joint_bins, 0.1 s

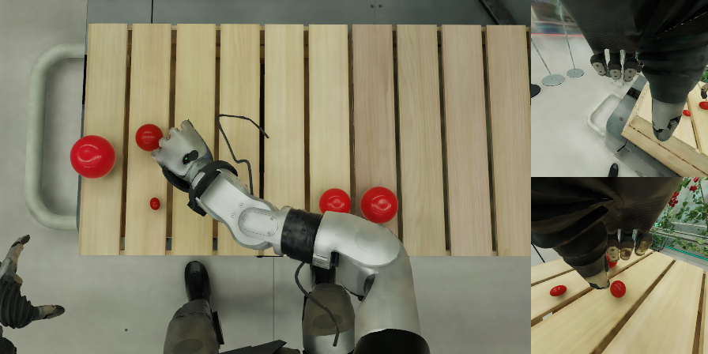R joints -55 -15 67 13 -38 25 17, 310 46 324, -2 0 -100, -77 -64 2, 23, tips -7 -84 134, -9 -123 138, 3 -89 86, 15 -87 85, 32 -94 83. L joints 63 71 37 -48 2 33 -7, 170 253 375, 3 -42 -90, 93 34 -13, 93, tips -9 50 135, -13 165 126, 9 88 86, 22 90 84, 38 96 78. Camera 183 -59 1105, 12 -2 -99, -14 -99 1

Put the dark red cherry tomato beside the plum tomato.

128 128 128 128 128 128 128 73 128 128 128 128 128 128 128 128 128 128 128 128 128 128 128 128 128 128 128 128 128 128 255 128 128 128 128 128 128 128 128 128 128 128 128 128 128 128
